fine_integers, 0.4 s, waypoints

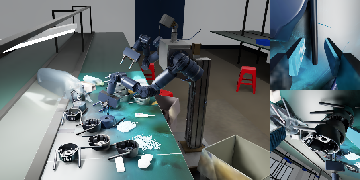R 333 -454 292, 53 25 -81, -79 49 -36, 92. L 526 72 61, 23 -14 -96, 83 -49 27, 28. Camera 490 1835 884, -10 -93 -34, -99 11 0
33257,-45371,29235,-13339,21428,-979,9161,52618,7247,6137,25172,14269,1932,2830

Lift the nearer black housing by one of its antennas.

33159,-45404,29076,-3385,25236,2536,9158,53067,7155,3991,25177,14265,1953,2828
